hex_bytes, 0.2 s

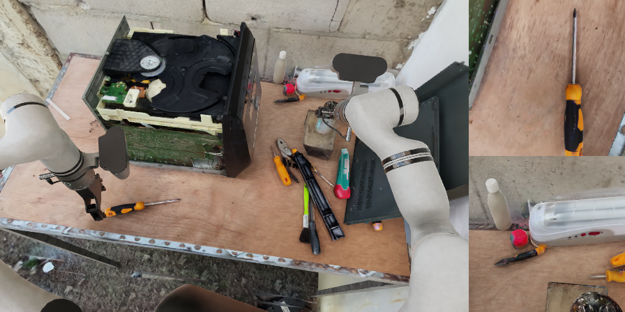R 247 612 437, 8 82 56, 99 -1 -13, 44. L -319 666 224, -10 99 -2, 21 0 -98, 62. Camera 774, 0 89 46, 100 0 0

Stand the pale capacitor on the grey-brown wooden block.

806806804800800800FFF800800800800800800000
